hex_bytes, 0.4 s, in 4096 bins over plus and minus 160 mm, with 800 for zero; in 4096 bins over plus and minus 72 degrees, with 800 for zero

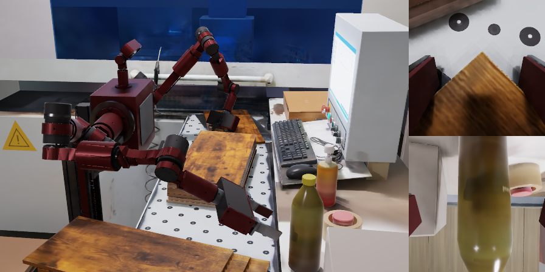R 162 578 962, 86 51 6, -7 -1 100, 92. L 54 801 2127, -37 81 -46, -78 0 62, 61. Camera 827, 0 34 94, 100 0 0

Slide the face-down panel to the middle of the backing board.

8048007FB7FE80180006380080080080080080057E
